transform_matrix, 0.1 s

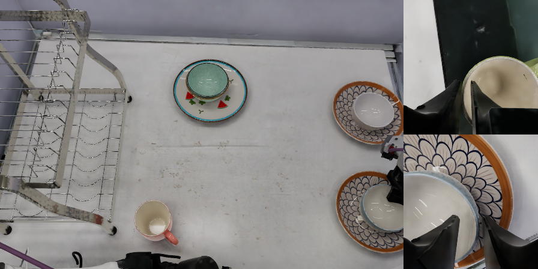R 259 -448 60, 21 40 -89, 77 -63 -9, 29. L 10 -38 97, -13 -77 -63, -99 14 3, 13. Camera -9 25 908, 43 0 -90, 3 -100 1
right matrix: 0.597 0.773 0.213 0.259 0.671 -0.627 0.395 -0.448 0.440 -0.093 -0.893 0.060; gripper: 0.029
left matrix: -0.062 -0.990 -0.128 0.010 -0.626 0.139 -0.768 -0.038 0.778 0.032 -0.628 0.097; gripper: 0.013

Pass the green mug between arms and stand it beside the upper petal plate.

right matrix: 0.601 0.772 0.207 0.258 0.668 -0.627 0.400 -0.447 0.439 -0.102 -0.893 0.062; gripper: 0.032
left matrix: -0.056 -0.991 -0.122 0.011 -0.626 0.130 -0.769 -0.038 0.777 0.033 -0.628 0.097; gripper: 0.000
